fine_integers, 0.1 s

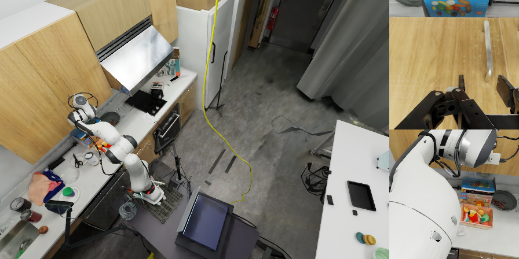R 713 -52 659, 68 4 -73, -10 99 -4, 45. Camera -697 215 1871, 35 -47 -81, -80 -60 0
71288,-5180,65861,-1361,23907,-11,4509

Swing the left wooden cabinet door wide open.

66806,2101,61035,-1512,23482,685,4479
